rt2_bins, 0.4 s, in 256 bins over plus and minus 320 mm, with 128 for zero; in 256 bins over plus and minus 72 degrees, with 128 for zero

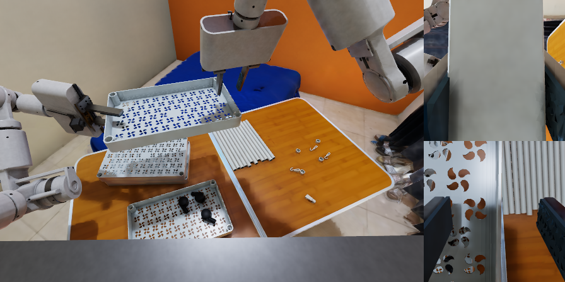R 483 -50 379, 27 8 -96, 28 -96 0, 50. L 402 230 345, -22 -98 -1, -2 2 -100, 35. Base. Camera 61 0 668, 64 -1 -77, -1 -100 0

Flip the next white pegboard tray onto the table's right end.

0 128 128 128 128 128 128 120 128 128 141 128 128 128 255 128 128 128
